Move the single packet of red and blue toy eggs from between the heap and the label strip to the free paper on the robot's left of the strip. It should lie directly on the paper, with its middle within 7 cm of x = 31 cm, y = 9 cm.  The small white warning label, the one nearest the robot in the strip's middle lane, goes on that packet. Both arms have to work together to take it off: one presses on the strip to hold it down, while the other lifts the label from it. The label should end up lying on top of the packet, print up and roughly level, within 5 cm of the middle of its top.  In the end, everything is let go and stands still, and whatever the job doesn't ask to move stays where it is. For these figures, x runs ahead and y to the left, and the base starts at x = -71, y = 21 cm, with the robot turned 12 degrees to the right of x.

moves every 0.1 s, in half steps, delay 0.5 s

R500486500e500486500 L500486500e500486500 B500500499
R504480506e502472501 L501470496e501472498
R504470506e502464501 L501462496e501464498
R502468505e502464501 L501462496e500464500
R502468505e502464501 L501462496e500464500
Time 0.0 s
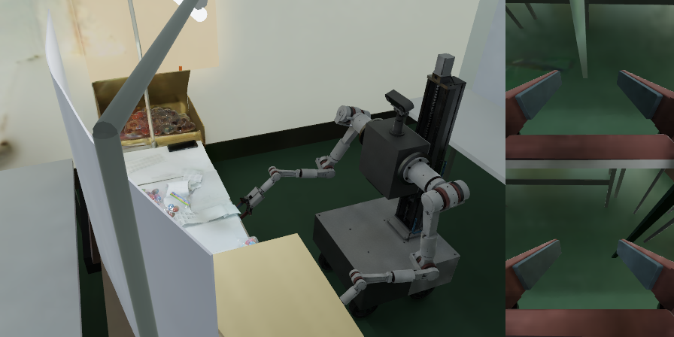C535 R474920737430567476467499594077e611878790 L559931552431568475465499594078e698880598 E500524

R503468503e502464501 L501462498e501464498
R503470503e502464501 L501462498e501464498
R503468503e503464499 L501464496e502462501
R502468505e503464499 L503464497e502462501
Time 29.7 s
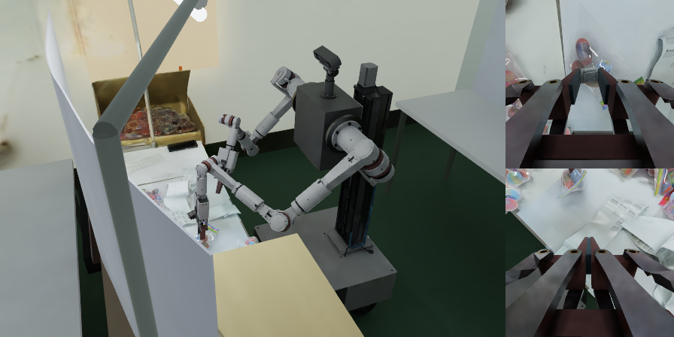C535 R460810647474583450411500545000e497809741 L447822588494600498465500594025e524770553 E500524

hold
hold
L502500501501500498520
L502500501501500498520
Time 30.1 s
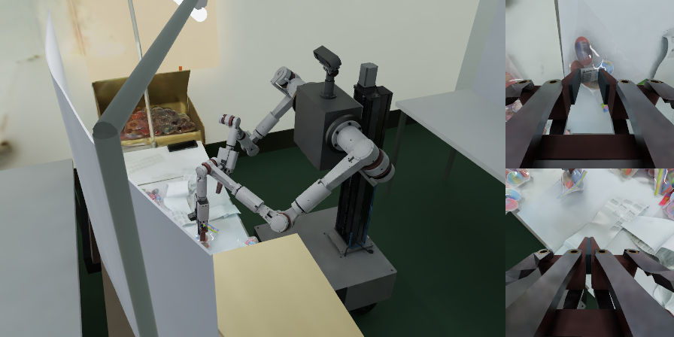C535 R460809647474583450411500545000e497809741 L446823588494600497465500594025e524771553 E500524

L500494500500500500516
L502488501
L511456504
L521424507
L520410509
L520406509
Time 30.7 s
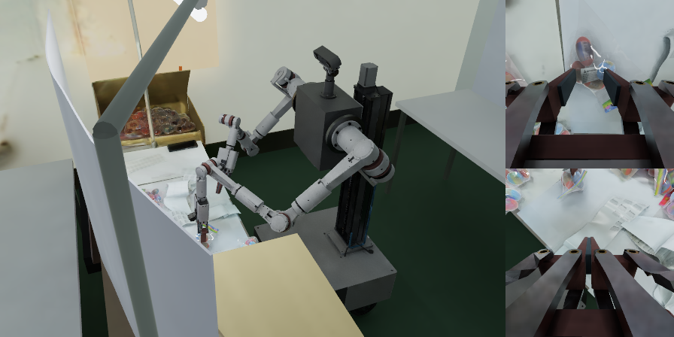C535 R460809647474583450411500545000e497809741 L446823588494600497465501594043e524770553 E500524

L513436507
L505466504
L503486503
L501496503
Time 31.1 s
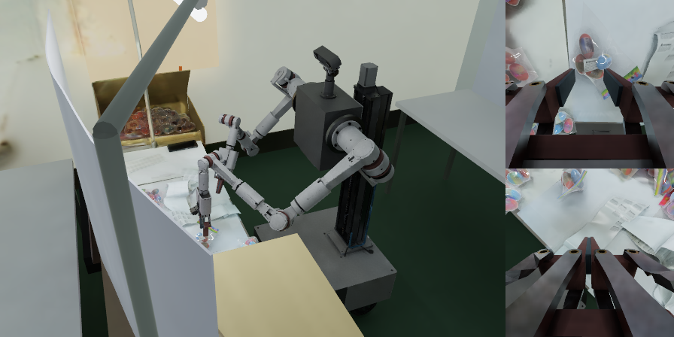C535 R460809647474583450411500545000e497809741 L451811589495600497465501594043e523767552 E500524

hold
hold
hold
hold
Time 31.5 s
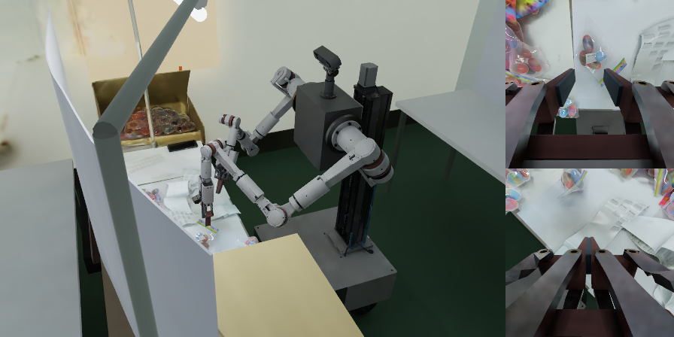C535 R460809647474583450411500545000e497809741 L452802590495600497465501594043e521764552 E500524

hold
hold
hold
hold
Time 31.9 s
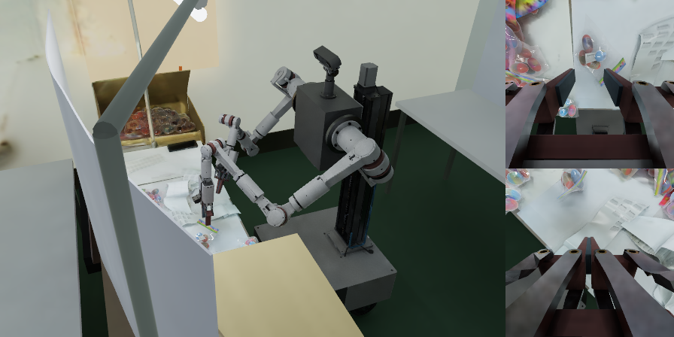C535 R460809647474583450411500545000e497809741 L452801590495600497465501594043e521764552 E500524

hold
hold
hold
hold
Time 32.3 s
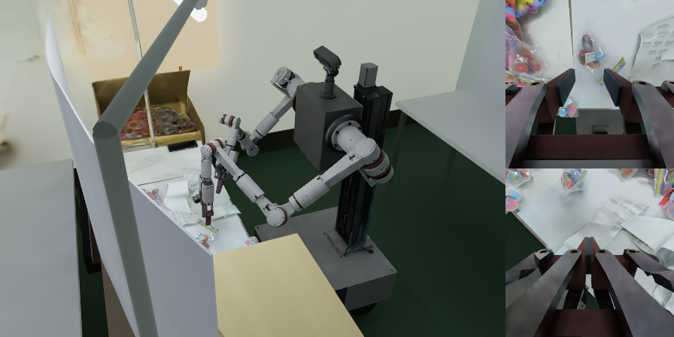C535 R460809647474583450411500545000e497809741 L452801590495600497465501594043e521764552 E500524

hold
hold
hold
hold
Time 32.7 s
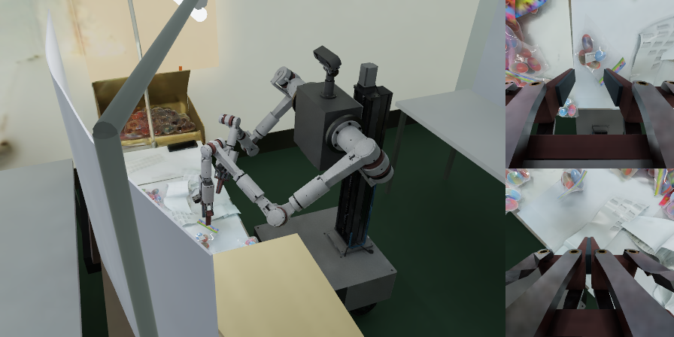C535 R460809647474583450411500545000e497809741 L452801590495600497465501594043e521764552 E500524

done
